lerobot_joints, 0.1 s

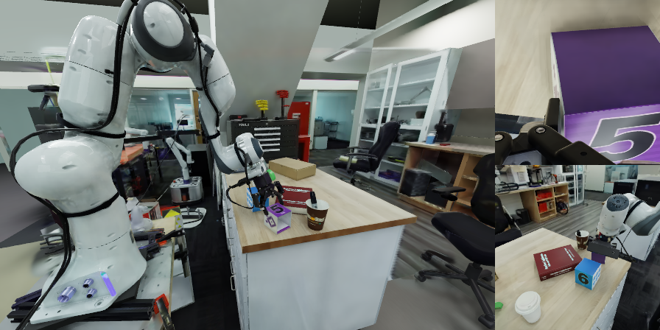R joints 3 21 8 -130 -60 148 144, 547 62 69, 25 -37 -90, 96 21 18, 88. Camera 214 -476 455, 35 89 -28, 93 -37 -2
{"j1.pos": 3.2, "j2.pos": 21.0, "j3.pos": 8.5, "j4.pos": -130.4, "j5.pos": -60.2, "j6.pos": 148.2, "j7.pos": 144.3, "grip.pos": 100}

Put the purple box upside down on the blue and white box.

{"j1.pos": 3.4, "j2.pos": 20.5, "j3.pos": 8.5, "j4.pos": -130.7, "j5.pos": -60.2, "j6.pos": 148.0, "j7.pos": 144.3, "grip.pos": 100}
